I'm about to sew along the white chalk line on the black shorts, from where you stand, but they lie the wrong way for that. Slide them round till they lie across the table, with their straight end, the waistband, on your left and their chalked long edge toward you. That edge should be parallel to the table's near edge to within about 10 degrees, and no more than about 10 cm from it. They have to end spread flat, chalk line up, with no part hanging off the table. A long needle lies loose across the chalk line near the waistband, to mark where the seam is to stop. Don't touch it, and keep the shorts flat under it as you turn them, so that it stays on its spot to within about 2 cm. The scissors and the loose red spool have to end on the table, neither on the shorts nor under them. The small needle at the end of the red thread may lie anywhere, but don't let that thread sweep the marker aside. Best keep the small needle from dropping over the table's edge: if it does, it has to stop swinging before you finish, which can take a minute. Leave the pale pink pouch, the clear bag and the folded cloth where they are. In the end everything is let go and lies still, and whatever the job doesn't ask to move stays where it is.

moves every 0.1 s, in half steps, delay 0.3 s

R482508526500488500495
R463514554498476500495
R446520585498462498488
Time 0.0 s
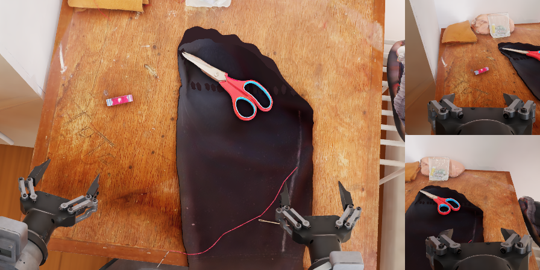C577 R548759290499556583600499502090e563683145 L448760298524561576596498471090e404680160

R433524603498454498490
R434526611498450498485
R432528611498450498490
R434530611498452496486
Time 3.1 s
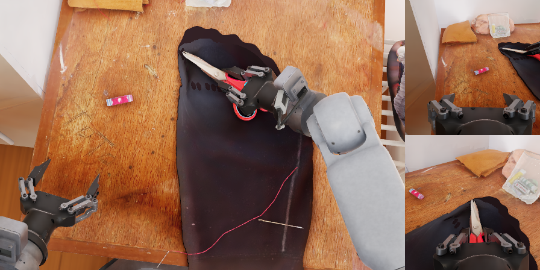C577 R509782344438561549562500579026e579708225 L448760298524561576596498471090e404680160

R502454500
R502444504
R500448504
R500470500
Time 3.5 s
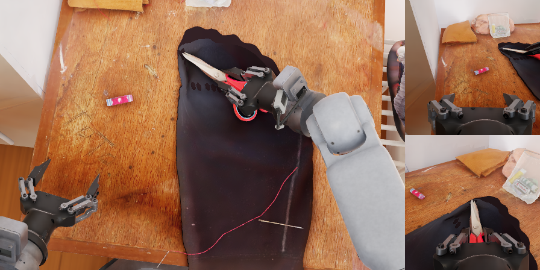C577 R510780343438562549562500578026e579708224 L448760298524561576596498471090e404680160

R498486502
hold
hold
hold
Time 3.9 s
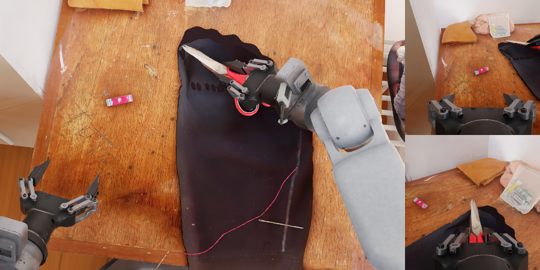C577 R510772344438561549562499579026e581707224 L448760298524561576596498471090e404680160

hold
R467498511500496500490
R436500520500494500490
R393498532500488502490
R375502540500486500490
R365502543500484500490
R365502543500484500490
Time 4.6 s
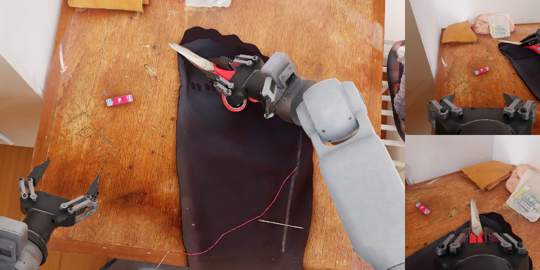C577 R501773346436561547559500580026e577708229 L448760298524561576596498471090e404680160

R375506542500486498490
R379508539500486498490
R414520528500490500490e450474569
R447534517500494500490e469476553
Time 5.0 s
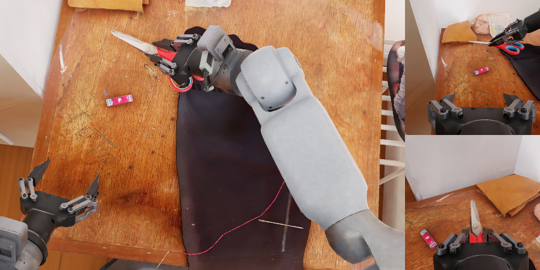C577 R474773354432561540551500586026e562709245 L448760298524561576596498471090e404680160

R487552507
R494548503
R500534502
R502524502
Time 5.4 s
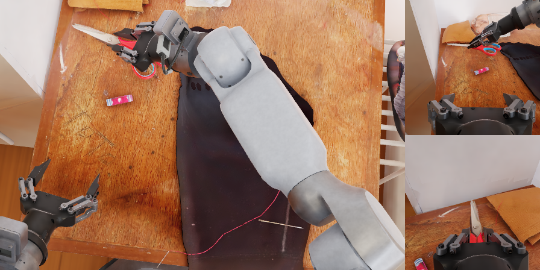C577 R458777359429561536545500589026e552705257 L448760298524561576596498471090e404680160

R498508502502500498518e509488515
R498502504502500498518e516486517
R504500502502498498515
R504500502500498500505
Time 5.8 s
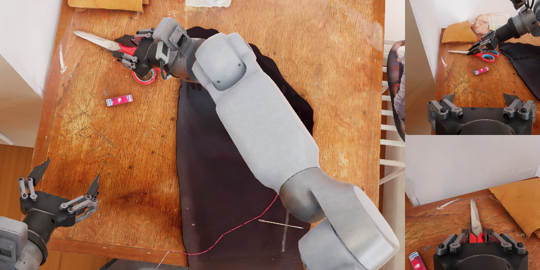C577 R457783359429561536545501589026e549705258 L448760298524561576596498471090e404680160

R504502502
hold
hold
hold
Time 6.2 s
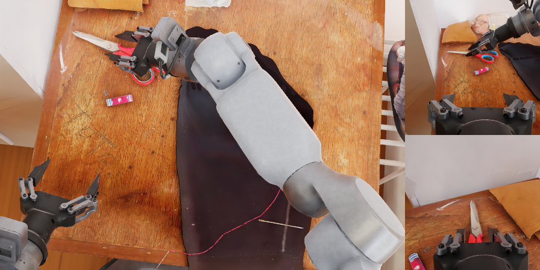C577 R457783359429561535545500589042e551703260 L448760298524561576596498471090e404680160

R500480500
R500460500
R521448488500508500500
R542448474500516500500
R576468449500526500500e588524409
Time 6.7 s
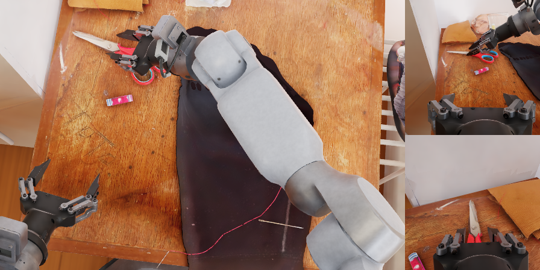C577 R458781360429562535545500589042e553703259 L448760298524561576596498471090e404680160

R596482433500534502500e590524385
R611496419498536500500
R611496417496536500500
R611490423498538500500
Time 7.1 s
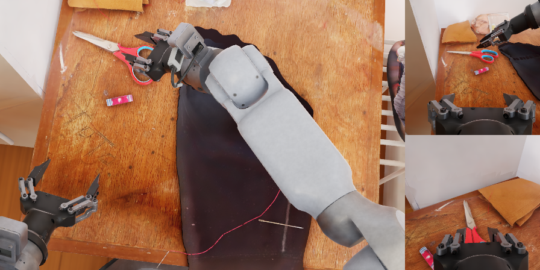C577 R470774354437562546558500581042e565707247 L448760298524561576596498471090e404680160

R616492425498540500500
R615494423498540500500
R618498425498540500500
R617498423496538500500
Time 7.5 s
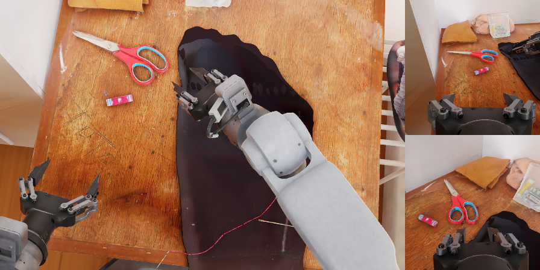C577 R495774339453564560579500562042e578709219 L448760298524561576596498471090e404680160

R621498422496540500500e524462391
R624498426498540498500e521456400
R620500425498538498500
R616500427496538498500
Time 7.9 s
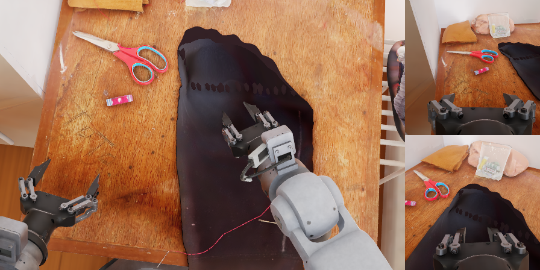C577 R520774324472566570593501536042e582705194 L448760298524561576596498471090e404680160

R616500427496538498500
R584498448498528500500
R557500463498518500500
R529498485500508500500e507486487
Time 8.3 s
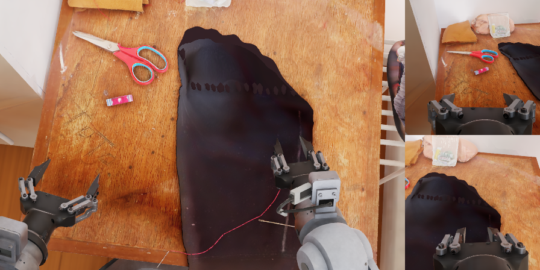C577 R544774309494567574600500508042e584697176 L448760298524561576596498471090e404680160

R509500493e508492499
hold
hold
hold
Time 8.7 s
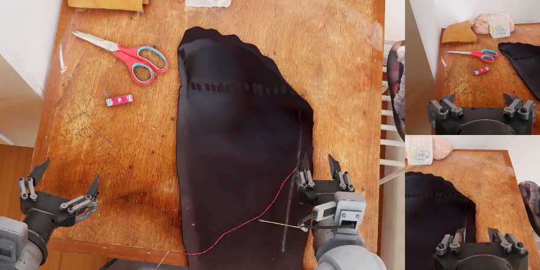C577 R554774303502568573600500497042e584693168 L448760298524561576596498471090e404680160

hold
R501512508
R499526516
R501536516
R499540512
R501532506
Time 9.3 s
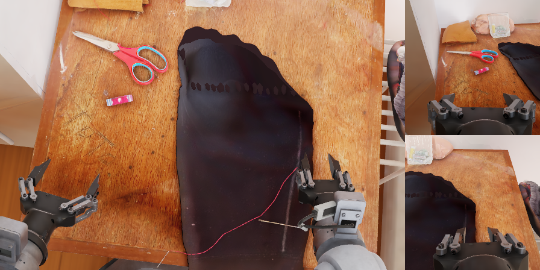C577 R554775304502568574600500497042e584693169 L448760298524561576596498471090e404680160

R500522502
R500512500500500500460
R498506500500500500460
R502504498500500498469
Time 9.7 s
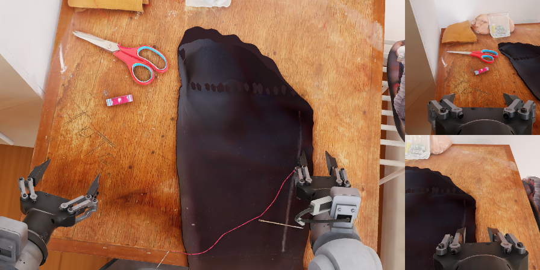C577 R554781306502568574600500497042e583696172 L448760298524561576596498471090e404680160

R502504498500500498489
R500504500498500500491
R500502500498500500491
R500502500500500500491
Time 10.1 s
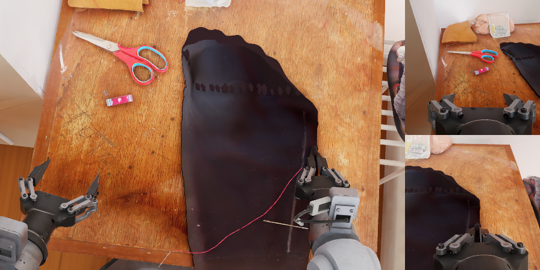C577 R554782306502567574600500497010e582696172 L448760298524561576596498471090e404680160

hold
hold
hold
hold
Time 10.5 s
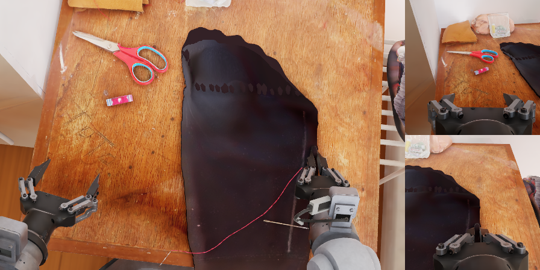C577 R554782306502568574600500497010e582697172 L448760298524561576596498471090e404680160

R516498502
R533496507
R553492513 Le475496510
R564492516 Le469496513
R570494520 L521504510500504500500
R570494520 L538508521500506500500
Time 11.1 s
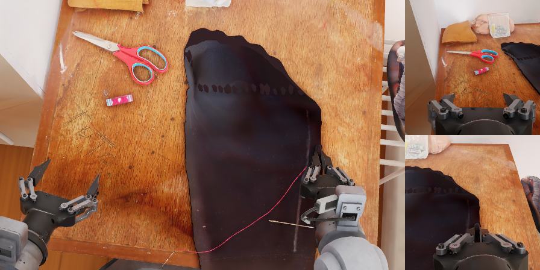C577 R557782307501568573600500498010e584696173 L448760298524561576596498472090e403680161

R566494520 L557512533500508500490
R562494518 L570514538500510500490e491554557
R551494513 L576514543502510500487e492556565
R543494506 L576516541500512502492
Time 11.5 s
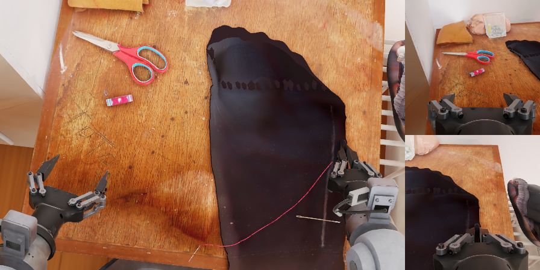C577 R570782309501568573600500498010e589693174 L453761301526561575595498468089e401684165

R519496490502508500491 L576518541500512502489
R504496474500514500491 L576516543502512500492
R478498458500518502491 L576518541500512500489e505548574
R469494453502520500491 L574518539500512502492e503544578
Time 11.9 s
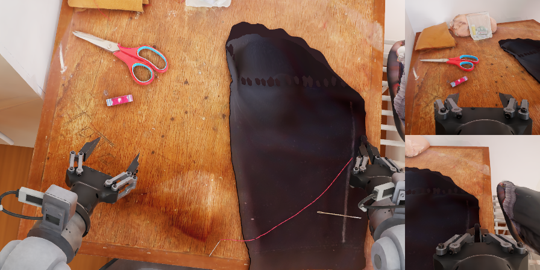C577 R579781311503568573600500497010e591691175 L469764309532561573592499461074e403695177

R457496448500524500491 L572518541500512502489
R451496446500528502491 L570520540500510502492
R443496453502532504491e404526459 L574518541500510502489
R444498459502536502491e394530466 L574520539500512502492e510530585
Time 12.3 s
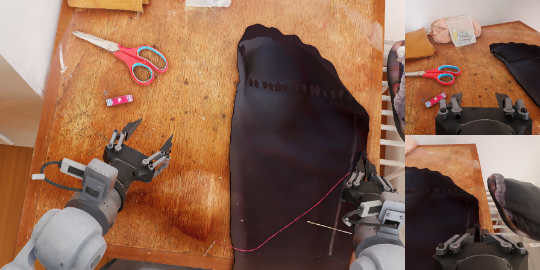C577 R576782302514568572598498482010e584692168 L485767318538561570588499453062e406705190

R443496467500536502491 L568520540500512502489e504524590
R443496471500532502491 L560522539500512504493
R452496478502526502491 L543518526500506504493
R460498480502522502491 L528512516500504502500
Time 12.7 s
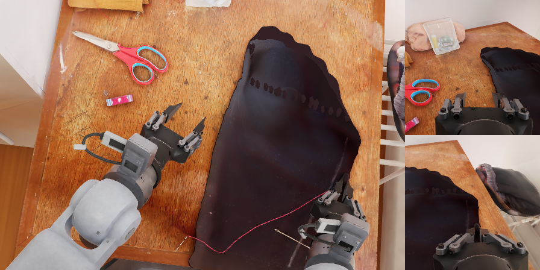C577 R567782292532568566591498459010e565697161 L501770326543561567584499446049e412712204

R481500490500512502532e503508510 L509510505e479500538
R492500497500504502531e536502515 L496508502e467496535
R503494506502500498525 L490508501
R496498502500500500508 L490508499
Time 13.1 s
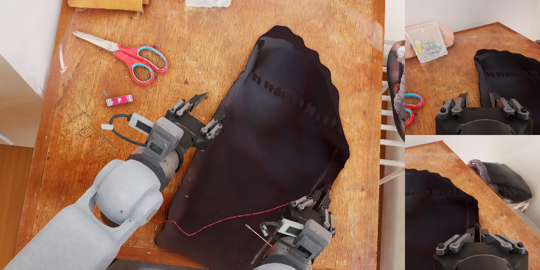C577 R558781288542568560582499443012e551701160 L510772331546561564581499442041e415715214

L488506499
R502496504 L488506499
R502496504 L494504499
hold
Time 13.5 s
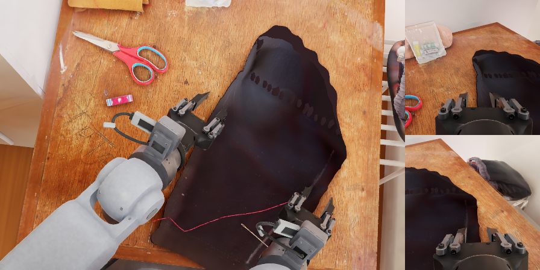C577 R557781287543568559582499442039e555701161 L511772331547561564581500442041e413715217

hold
hold
hold
hold
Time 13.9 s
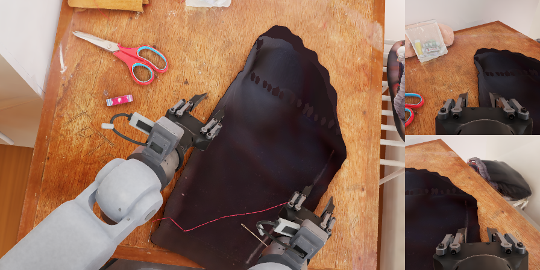C577 R557781288543568560582499442039e555701161 L510773331546561564581500442041e412714217

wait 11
R500484500 L500514498500496500500
R500466500502498500500 L501528494500492500500
R498452500504486500500e549476487 L503542490498492500500
R496450498502476500500e571464483 L503544488498494500500e501502510
R492456505504464500500 L501534492e490498521
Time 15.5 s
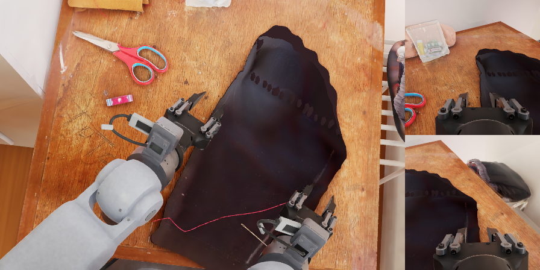C577 R558779288543568560582499442039e557700161 L509774332545561566583501444041e412714218

R491462507506456499500 L502524496
R498468502506454497500 L500512500498502502460
R496468502506452497500 L498506498498500502460
R496470502506454497500 L496506498500500502471
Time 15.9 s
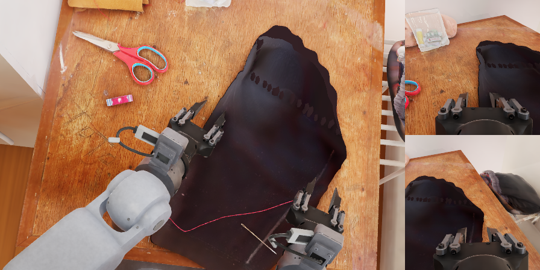C577 R557769289529566569592501460039e571693158 L510780330542561567585500447041e413715218

R498472502504458498500 L500506496500500500491e482496520
R498480500502470498500 L500506496498500500491e480496524
R500486500502480498500 L500504498498502502491
R496496498502490500500 L498504498
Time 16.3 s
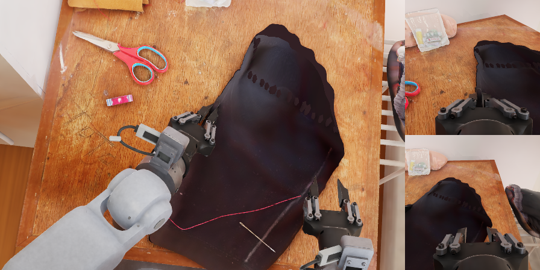C577 R556763291505562578600500494039e592678160 L510781330542561567585500447010e413715219

hold
R498504496
R497504494
R497504494
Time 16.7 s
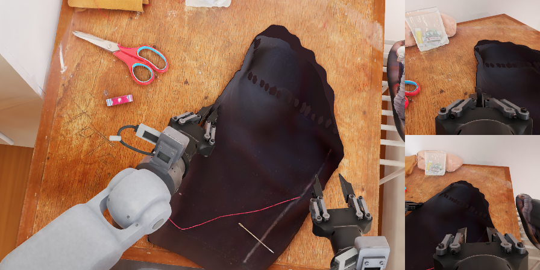C577 R556760291496561579600499506039e600671163 L510781330542561567584500446010e411714222

R498504496
hold
hold
hold
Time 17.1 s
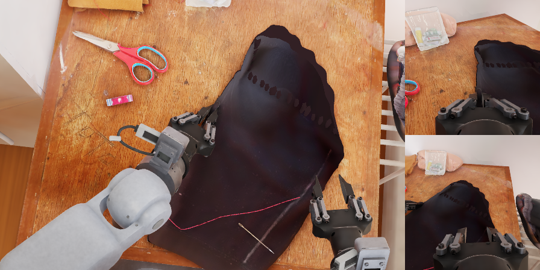C577 R556760291496561579600499506039e600671162 L510781330542561567584500446010e410714222

hold
L500498502500504500491
L500496502500508500491
L503494506500518500491
L505492510500528500491
L505492514502536500491e448476569
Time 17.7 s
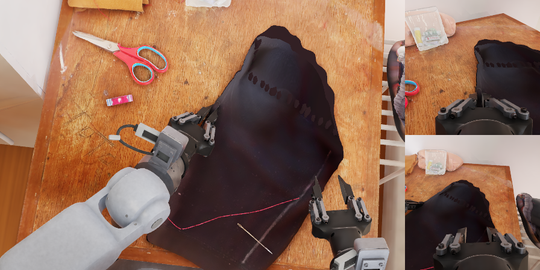C577 R555760291496561579600499506039e600671162 L510781330543562566584500446010e410714223

L510494517502540500491
L512494517502542500491
L514494517502542500491
L513496513504542502491
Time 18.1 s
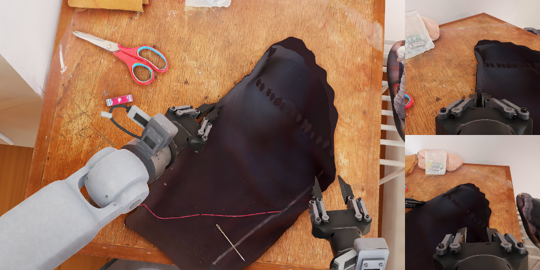C577 R555760291496561579600499506039e600671162 L511781330555562556572499431010e402711231

L515496511504542502491
L517496506502544500491
L516496504502544500491
L516498502502542502491
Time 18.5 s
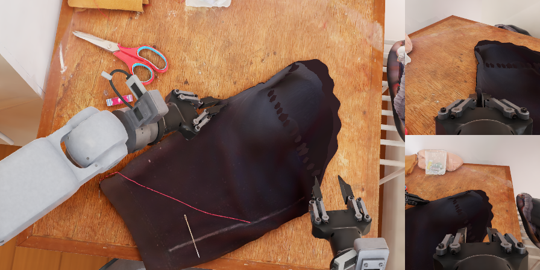C577 R555760291496561579600499506039e600671162 L515781331571561534543499410010e396704249

L518498498502542502491
L520496494502536500491
L514496495502530500491
L512496495502520500491
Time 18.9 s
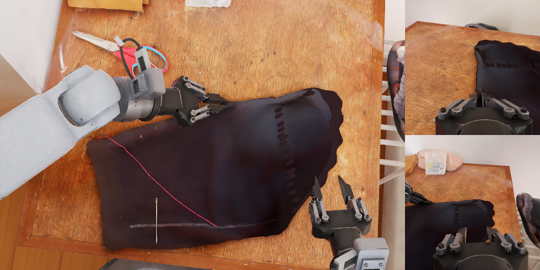C577 R555760291496561579600499506039e600671162 L518781329578562509512499401010e398700262

L510496497502512500491
L508496495500506500491
L508496499
L508494499
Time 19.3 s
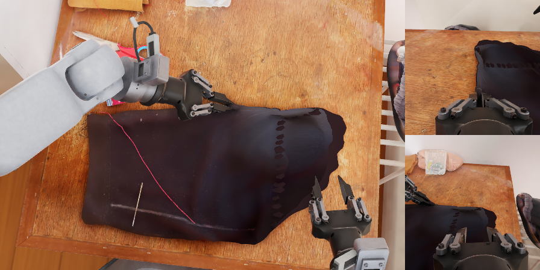C577 R555760291496561579600499506039e600671162 L520781328579562496494500400010e402697270

L508494499
L508494499
L508496499
L506496499
L502496500
hold
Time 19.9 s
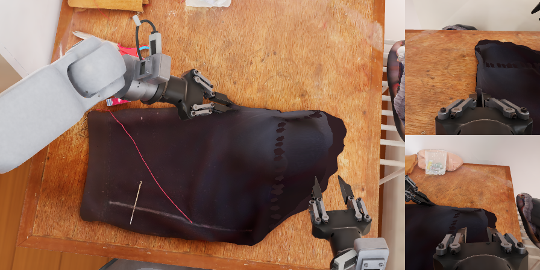C577 R555760291496561579600499506039e600671162 L520781328578562494493500400010e403697271

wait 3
L500500500502500500532
L500500500500500500532
L498500500500500500526
L498502500500500500509
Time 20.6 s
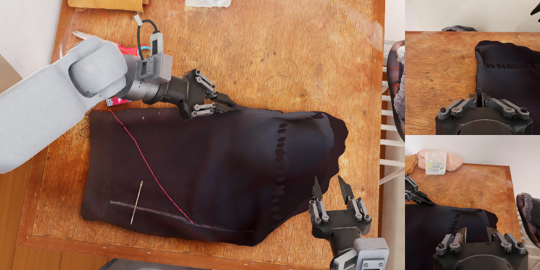C577 R555760291496561579600499506039e600671162 L521780328578562494492500400012e403697271

L498486500
L498472500
L500446500
L500430500
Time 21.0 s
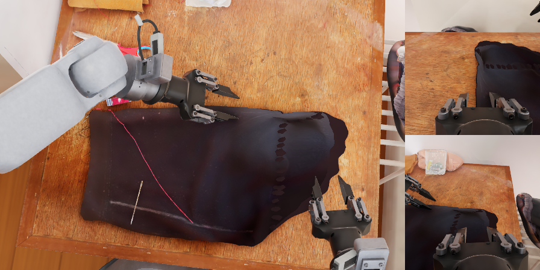C577 R555760291496561579600499506039e600671162 L521780327578562494492500400040e403697271

L496422502
L492422501
L492442501
L496460500
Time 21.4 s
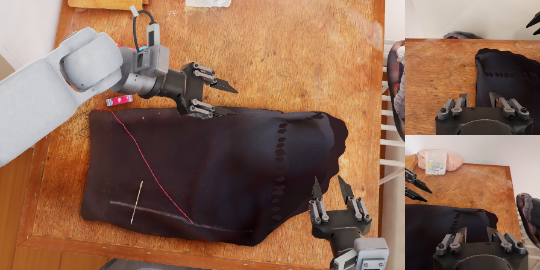C577 R555760291496561579600499506039e600671162 L520770328578562494493500400041e398694271

L500482498
L502492500
hold
hold
